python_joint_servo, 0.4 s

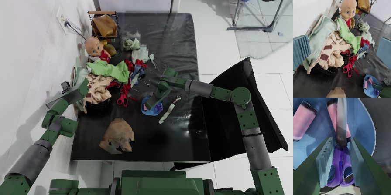R joints 13 101 -26 -59 113 65 20, 513 11 37, 11 10 -99, 70 -71 0, 21. L joints 93 -88 -90 -123 -157 1 -49, 460 368 350, 79 0 -61, 28 -89 36, 86. Camera 48 49 1105, 43 1 -90, 2 -100 0
right.servo_j([0.222, 1.763, -0.453, -1.038, 1.973, 1.139, 0.353])
right.gripper.move(0.021)
left.servo_j([1.623, -1.541, -1.569, -2.152, -2.743, 0.024, -0.848])
left.gripper.move(0.086)

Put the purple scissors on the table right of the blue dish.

right.servo_j([0.286, 1.677, -0.434, -1.089, 2.003, 1.186, 0.307])
right.gripper.move(0.000)
